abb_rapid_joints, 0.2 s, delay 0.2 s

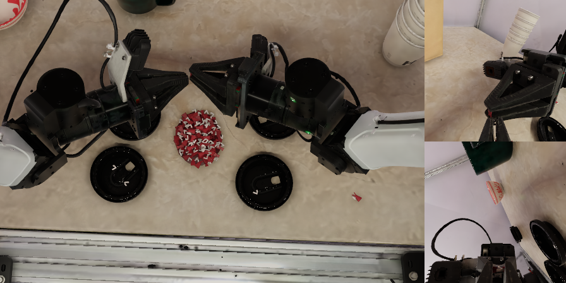R joints 49 113 45 57 -15 108, 293 12 107, 42 89 -20, -41 -1 -91, 13. L joints -45 106 33 62 20 -18, 280 42 111, 41 -89 -18, -81 -45 36, 5. Camera 1 6 860, 24 -2 -97, -1 -100 1
T_ROB_R: MoveAbsJ [49.4,113.3,45.0,56.7,-15.0,108.5], vmax, fine, tool0;
T_ROB_R: g_MoveTo 13.2;
T_ROB_L: MoveAbsJ [-44.6,106.0,33.2,61.8,20.0,-17.5], vmax, fine, tool0;
T_ROB_L: g_MoveTo 4.8;

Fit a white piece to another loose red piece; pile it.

T_ROB_R: MoveAbsJ [49.5,113.3,45.0,56.9,-14.9,108.5], vmax, fine, tool0;
T_ROB_R: g_MoveTo 9.9;
T_ROB_L: MoveAbsJ [-45.3,106.8,34.1,61.7,19.0,-17.5], vmax, fine, tool0;
T_ROB_L: g_MoveTo 0.9;
